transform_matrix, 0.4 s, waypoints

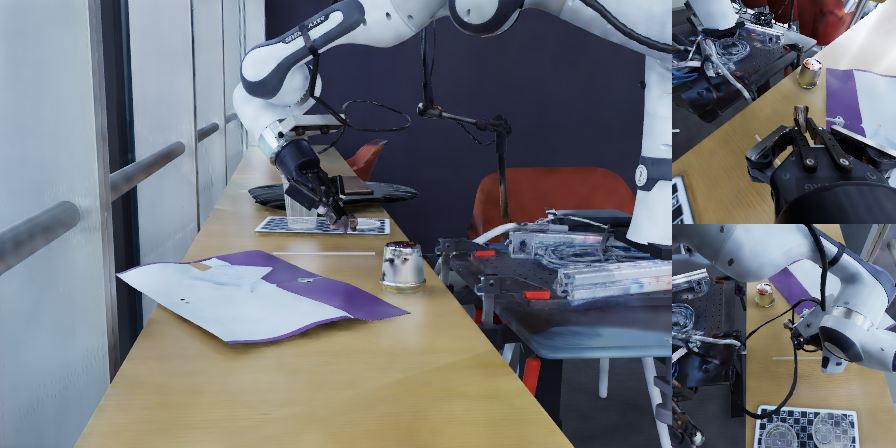R 555 -138 90, -50 57 -65, 74 67 2, 19. Camera 625 1153 323, -5 -98 -19, -100 5 0
matrix: -0.448 0.740 -0.502 0.555 0.469 0.673 0.573 -0.138 0.761 0.021 -0.648 0.090; gripper: 0.019

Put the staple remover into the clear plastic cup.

matrix: -0.610 0.663 -0.434 0.562 0.495 0.746 0.445 -0.200 0.619 0.057 -0.783 0.129; gripper: 0.000
